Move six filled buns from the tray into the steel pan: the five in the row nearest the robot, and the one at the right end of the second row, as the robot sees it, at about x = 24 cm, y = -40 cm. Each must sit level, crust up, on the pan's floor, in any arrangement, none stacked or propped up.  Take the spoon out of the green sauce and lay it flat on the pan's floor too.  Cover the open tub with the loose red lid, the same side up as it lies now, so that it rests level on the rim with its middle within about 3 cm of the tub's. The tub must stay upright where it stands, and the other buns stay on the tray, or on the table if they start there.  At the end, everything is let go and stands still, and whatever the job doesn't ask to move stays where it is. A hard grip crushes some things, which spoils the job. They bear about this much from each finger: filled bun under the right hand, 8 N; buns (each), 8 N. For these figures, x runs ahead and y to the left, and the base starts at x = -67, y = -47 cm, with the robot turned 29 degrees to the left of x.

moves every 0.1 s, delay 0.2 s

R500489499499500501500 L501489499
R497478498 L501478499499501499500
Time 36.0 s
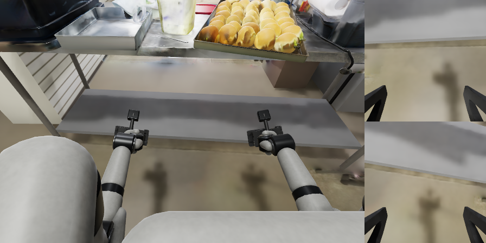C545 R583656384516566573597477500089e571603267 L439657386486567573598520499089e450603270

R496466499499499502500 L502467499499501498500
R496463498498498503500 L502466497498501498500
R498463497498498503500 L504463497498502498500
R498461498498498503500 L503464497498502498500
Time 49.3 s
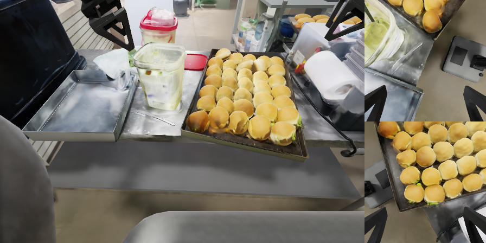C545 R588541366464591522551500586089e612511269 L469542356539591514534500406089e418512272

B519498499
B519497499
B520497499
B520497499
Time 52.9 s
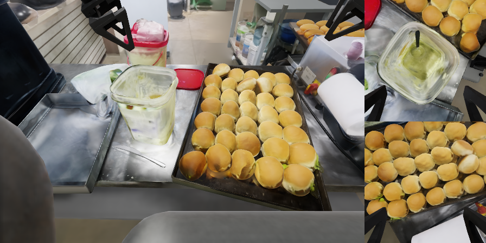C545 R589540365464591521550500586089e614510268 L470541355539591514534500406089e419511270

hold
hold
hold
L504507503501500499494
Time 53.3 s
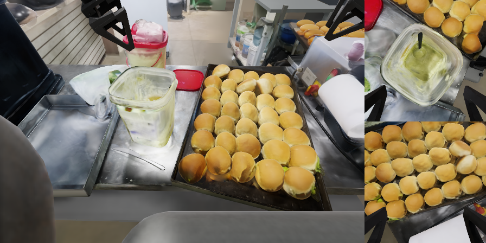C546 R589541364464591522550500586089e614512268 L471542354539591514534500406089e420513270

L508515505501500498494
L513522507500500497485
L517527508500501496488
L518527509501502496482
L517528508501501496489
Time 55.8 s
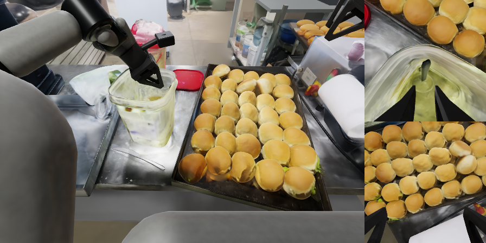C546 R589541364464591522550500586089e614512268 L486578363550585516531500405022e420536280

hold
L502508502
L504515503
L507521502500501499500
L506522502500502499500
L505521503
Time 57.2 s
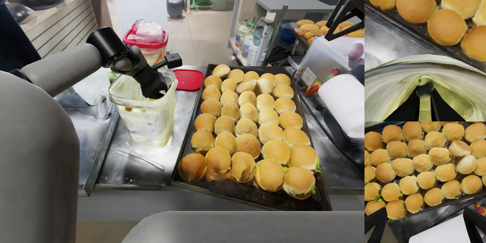C546 R589541364464591522550500586089e614512268 L490594366551585516528501404012e423544283

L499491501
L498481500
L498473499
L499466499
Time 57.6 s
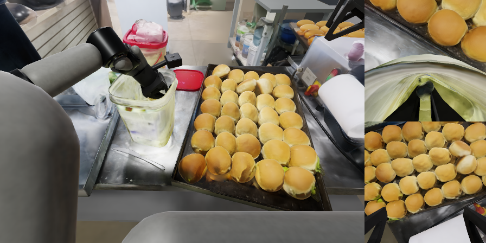C546 R589541364464591522550500586089e614512268 L490593366550585515528501404012e423544283

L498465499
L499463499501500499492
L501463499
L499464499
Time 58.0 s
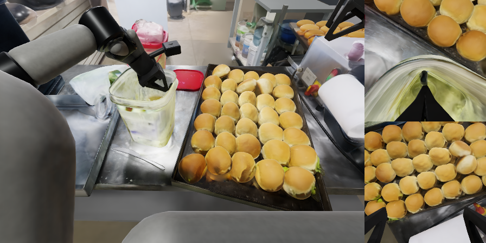C546 R589541364464591522550500586089e614512268 L489584366550585515529500404000e423539283

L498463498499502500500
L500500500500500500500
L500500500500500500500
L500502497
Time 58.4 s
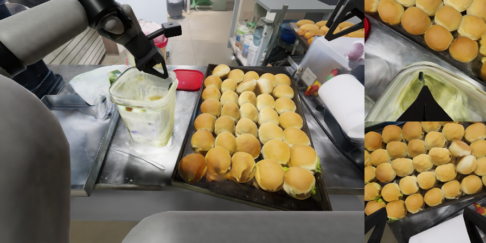C546 R589541364464591522550500586089e614512268 L490572365551585515527501404000e423533283

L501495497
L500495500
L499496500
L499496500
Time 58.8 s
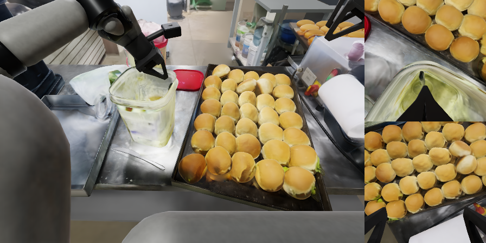C546 R589541364464591522550500586089e614512268 L490574365551585514527499404000e423534283

L494501500500500498514
L491506500501501497510
L489506500501500497509
L491509498500500498512
L493505500501500498512
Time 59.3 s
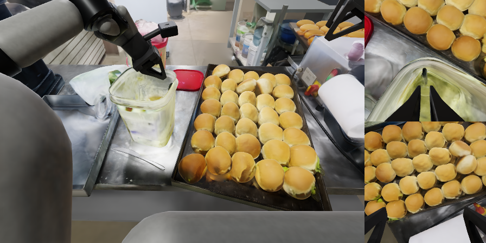C546 R589541364464591522550500586089e614512268 L488574365552584514526500403010e422534282

L494503500501500498508
L495504499500501497500
L495504499
L494504499501500498500
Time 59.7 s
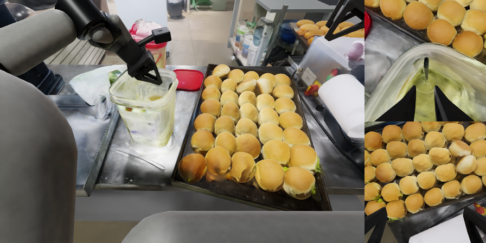C546 R589541364464591522550500586089e614512268 L484577365554583514526500403021e420535279

L496502500
L497501500
L501498500
L501498500
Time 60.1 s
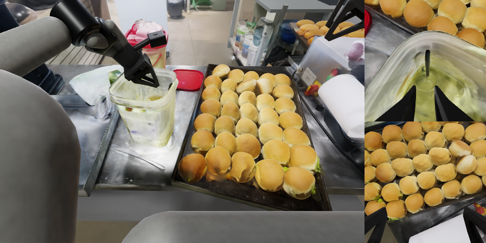C546 R589541364464591522550500586089e614512268 L482579365556582515526500403021e419536278

L502498500
L502498500
L501498500
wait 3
L504506500
L508513500499501500500
L511520500
L513522501499502500500
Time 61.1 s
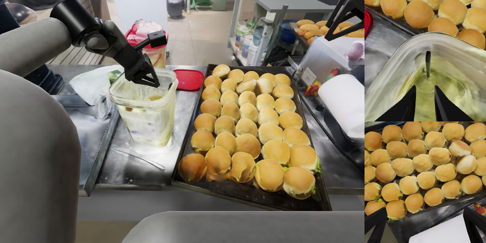C546 R589541364464591522550500586089e614512268 L483579365556581515526500403021e419537278

L512525500
L510524501500501500500
L509522501
L508521501499501501500
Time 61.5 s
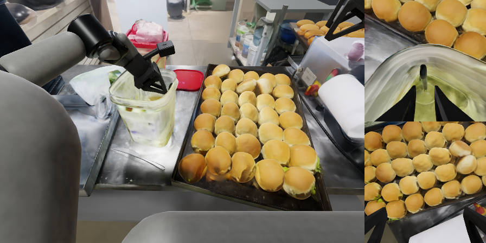C546 R589541364464591522550500586089e614512268 L489586365557581514523500403021e420541280

L505514500499501501479
L502506500499501500479
L499502500500500500491
L498502500500500501495
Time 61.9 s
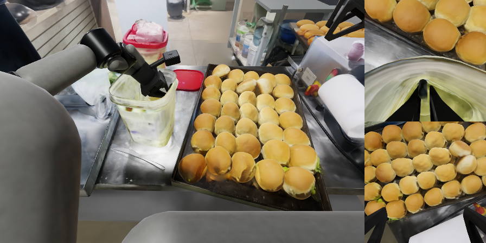C546 R589541364464591522550500586089e614512268 L492592366558581513522500402008e422545282

L499502500499500501495
L499502500499500501495
L498492500
L498483500
L498474499
L499467500
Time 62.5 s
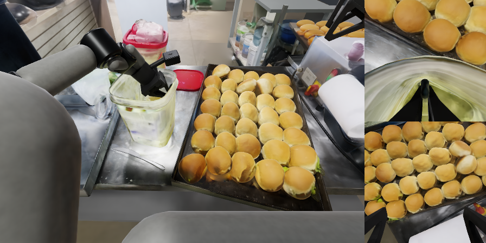C546 R589541364464591522550500586089e614512268 L491591366558581513522499402006e422544282

L499466499
L499464500
L499464500
L499463500
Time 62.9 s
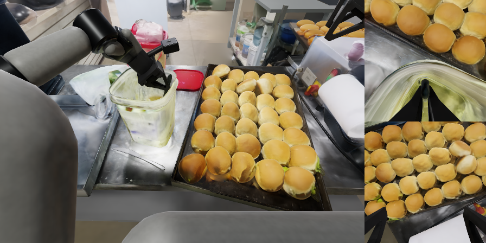C546 R589541364464591522550500586089e614512268 L491582366557581512522498403006e422540282

L499462499501501500495
L498461499500502500495
L497461499500503501495
L496460501500503501495
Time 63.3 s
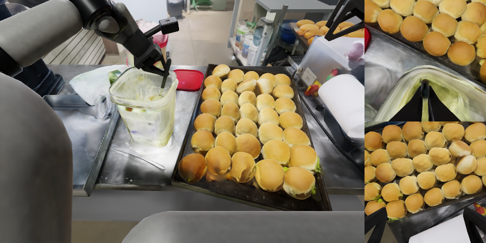C546 R589541364464591522550500586089e614512268 L491570365557581511520499402006e422534282

L497460501501503501495
L498459501501503501495
L499460500501503502495
L498459501501503502495
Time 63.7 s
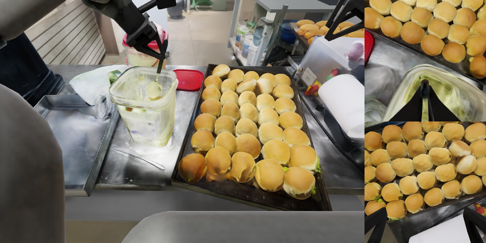C546 R589541364464591522550500586089e614512268 L489556365556582508516498401006e424527283

L498460500501503501495
L498461500501504501495
L499460500501504501495
L500459500501504501495
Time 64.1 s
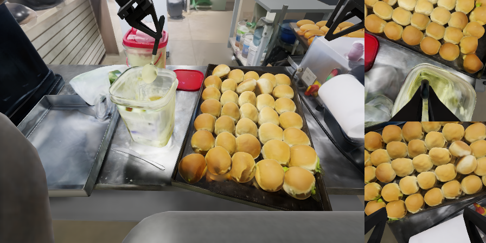C546 R589541364464591522550500586089e614512268 L487543365555583505513498401006e426520284

L501473499e508479497
L502486499e504485496
L502495498
L500497500
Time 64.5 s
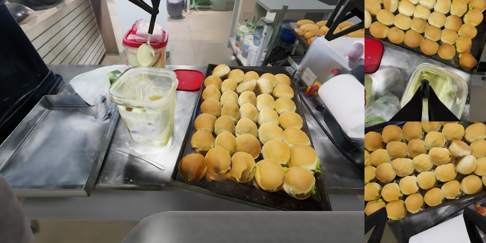C546 R589541364464591522550500586089e614512268 L487531365554584504508499400006e429514284

hold
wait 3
L488501498500501502506
L474503498501503504500
L463505498501502505500
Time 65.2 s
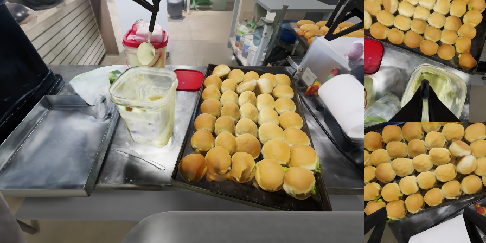C546 R589541364464591522550500586089e614512268 L487530365554584504508500400006e429512283

L460505499501502506500e493489483
L461506498501502506500e495488484
L462503497501502505500
L464497497502503505500
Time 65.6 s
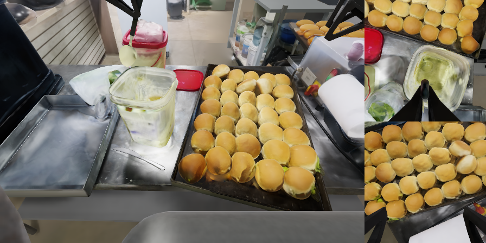C546 R589541364464591522550500586089e614512268 L474534365548588502503501400006e427511279

L463500498502503506500
L461502498502503506500e499490489
L461504498501503505500e503485488
L462503497501502505500
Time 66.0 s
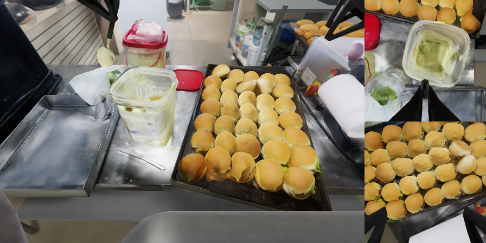C546 R589541364464591522550500586089e614512268 L461535363542591502497503400006e425509274

L466495498503503505500
L466497497502504506500
L465500497501503505500
L470499499502504505500
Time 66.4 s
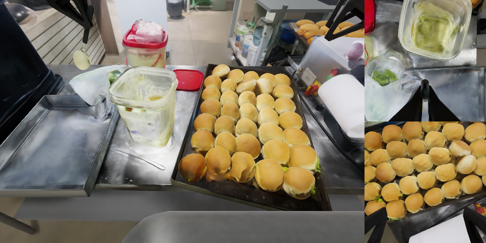C546 R589541364464591522550500586089e614512268 L445538363536593501493504400006e427504271

L471498499503505506500
L471504498502505507500
L471509498502506507500
L472517498501506509500
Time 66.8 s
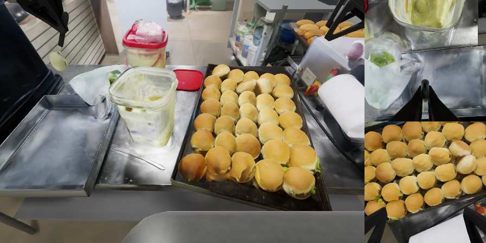C546 R589541364464591522550500586089e614512268 L431540362529596502488506401006e430501271

L472523498501506510500
L475528499501507510500
L476528499502507511500
L481531498502506511500e500502499
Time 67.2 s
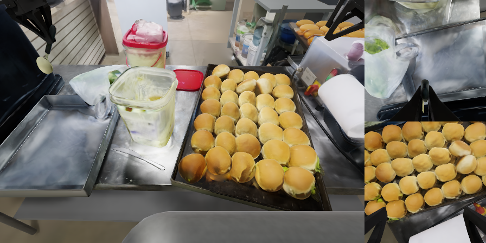C546 R589541364464591522550500586089e614512268 L421547361516599502477506403006e430502272

L485533498502507511500e500500498
L489532499503508512500
L493530502503508511500
L495532500502509511500
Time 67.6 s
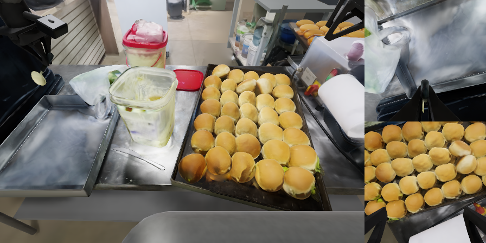C546 R589541364464591522550500586089e614512268 L412561360502600504468504405006e429504272

L492532500502508511500
L493534499502508512500
L492534499503508512500
L492534499502507511500
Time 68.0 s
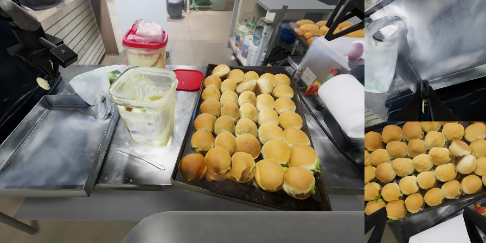C546 R589541364464591522550500586089e614512268 L410573361487599509456503410006e429505271

L491533500502507511500
L492534500503507511500
L494535500503508511500
L495535500502508512500
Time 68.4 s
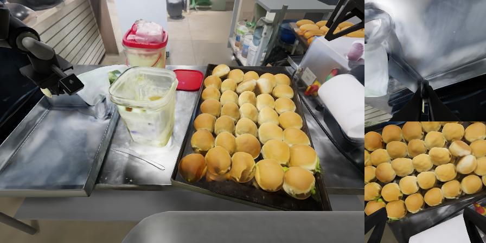C546 R589541364464591522550500586089e614512268 L406586361473595515447498415006e428507271

L495534501502509513500
L500535502503510513500
L502534503503510512500
L502522502502506508500
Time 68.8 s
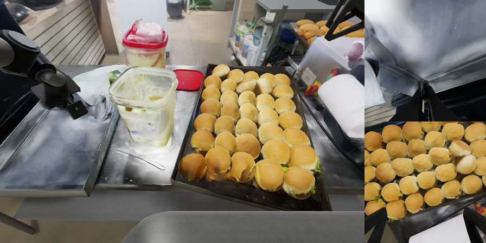C546 R589541364464591522550500586089e614512268 L402600360459589522439491421006e427511273

L502517502502505506500e497510504
L502517503502506507500
L502518501502505507500
L501512501501503505500
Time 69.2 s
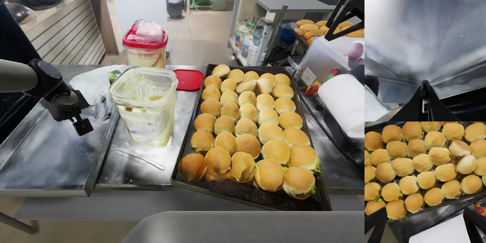C546 R589541364464591522550500586089e614512268 L403610360451583527434485427006e427515275

L504510502501503502500
L503509503
L502509502
L501506501
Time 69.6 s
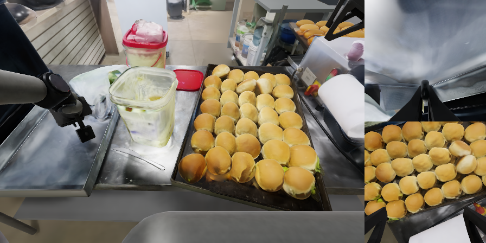C546 R589541364464591522550500586089e614512268 L402614361448580530432483429006e427517276

L501504502
L499504502
L499507502
L501507502
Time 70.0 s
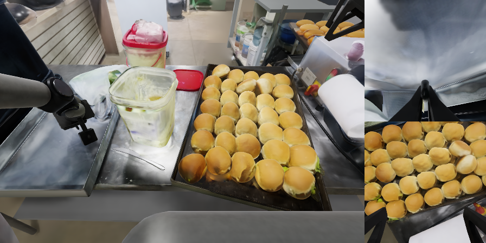C546 R589541364464591522550500586089e614512268 L403617360449580531431483429006e427519277

L501503503500500501523
L500500503501500500523
L500499503501500500516
hold
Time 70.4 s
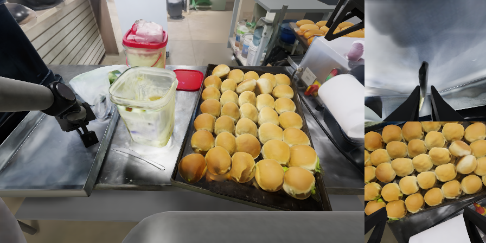C546 R589541364464591522550500586089e614512268 L403620360448580530431482429019e427520278

L501499502
L500498502
hold
hold
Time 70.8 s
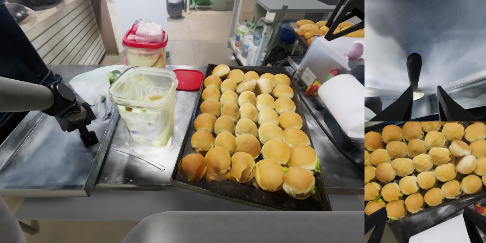C546 R589541364464591522550500586089e614512268 L403620360448580530431482429027e427520278

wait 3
L501486499500500499513
L502472499500499498513
L505462495500495493517
L507459494501492488511
L512463490501490485513
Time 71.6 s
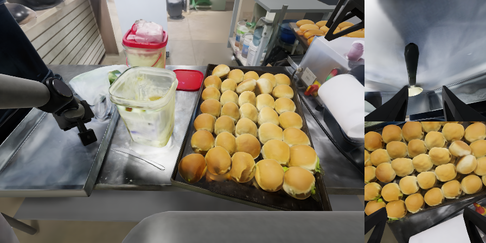C546 R589541364464591522550500586089e614512268 L404615359450581529432484429041e427518276

L514466487500489484508
L520473482498489484509
L523478480497490484505
L528486477495491484500
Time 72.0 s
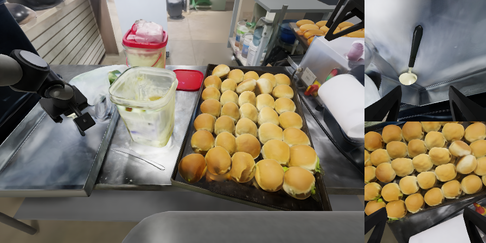C546 R589541364464591522550500586089e614512268 L408603355463590523441496419056e425510268

L528491475495491484500
L529494475494492484500
L529495474494492485500
L529496475494492485500
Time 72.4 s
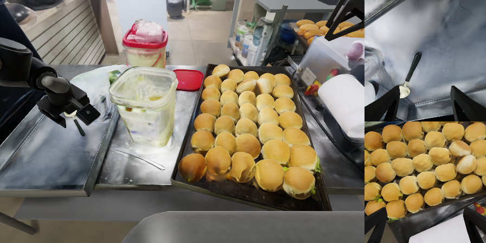C546 R589541364464591522550500586089e614512268 L418599345481597512453502412059e423507261

L530496475494492485500
L527496474494491486500
L527496474495491486500
L528497473494492486500
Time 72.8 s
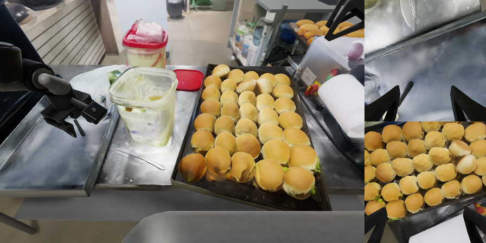C546 R589541364464591522550500586089e614512268 L430598336500600503464503407059e422506255

L527498472494491486500
L528497474495491489500
L529497475496491491500
L533497480499492495500
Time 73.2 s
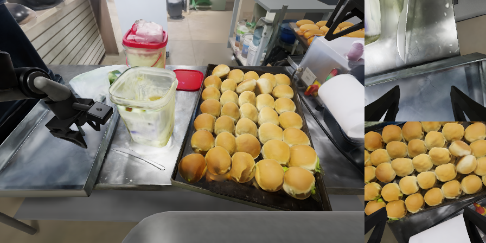C546 R589541364464591522550500586089e614512268 L440598326519598496476501403059e421505249

L534496484500492498500
L537496487501492499500
L537496489501492499500
L537497489501492498500e498501498
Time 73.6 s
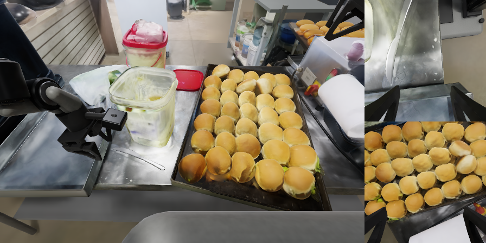C546 R589541364464591522550500586089e614512268 L452598318524597496488498401059e421504243

L537497489500492499500e498502502
L538498489500492499500
L538499489499492499500
L541498492500494498500
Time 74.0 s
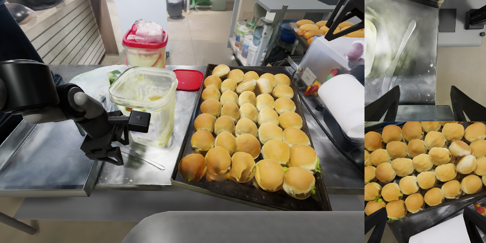C546 R589541364464591522550500586089e614512268 L466597313524597500501500400059e421504243

L540497495500494499500
L540498498500493499507
L541499501500494499507
L541500503500495499513
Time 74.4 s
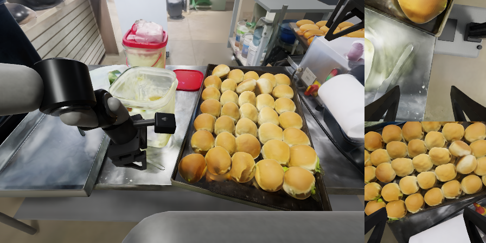C546 R589541364464591522550500586089e614512268 L479597311524597503513500401060e422505251

L541500504499495499510e515503542
L526499502499498499506e513498526
L521498504500498500510
L519497506501496500510
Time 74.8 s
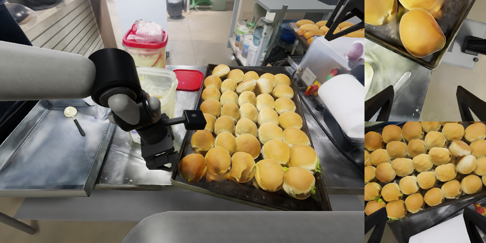C546 R589541364464591522550500586089e614512268 L495597312526597504520499402073e425507265

L524499503499497500506
L516499502
L513500502500498500509
L512499502500497499509
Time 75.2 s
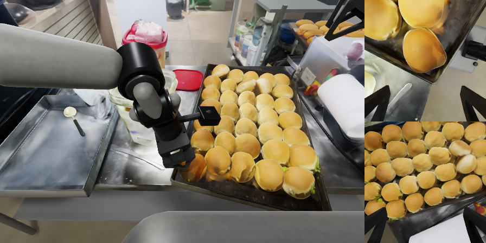C546 R589541364464591522550500586089e614512268 L501597314524597506525500403082e429508273

L513499502500498499506
L510498501e508497508
L509498501500499500500e508496507
L509498502500498500500
